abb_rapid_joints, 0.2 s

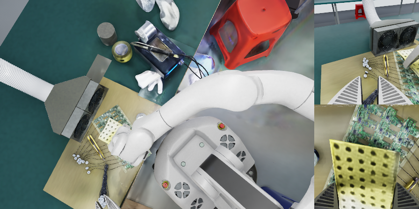R joints 40 15 -118 -65 -17 17 56, 478 206 59, 29 7 -95, -27 96 -1, 101. L joints 126 22 -44 -143 -44 20 -10, 335 402 147, 85 -8 -53, -9 -100 0, 29. Camera 333 120 1074, 12 -12 -98, -71 -70 0
T_ROB_R: MoveAbsJ [39.6,15.1,-117.5,-65.2,-17.3,16.8,56.5], vmax, fine, tool0;
T_ROB_R: g_MoveTo 100.6;
T_ROB_L: MoveAbsJ [126.0,22.2,-43.9,-143.1,-43.7,19.6,-10.3], vmax, fine, tool0;
T_ROB_L: g_MoveTo 28.8;

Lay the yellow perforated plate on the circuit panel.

T_ROB_R: MoveAbsJ [39.3,15.2,-117.5,-65.2,-17.5,16.8,56.6], vmax, fine, tool0;
T_ROB_R: g_MoveTo 96.3;
T_ROB_L: g_MoveTo 30.0;
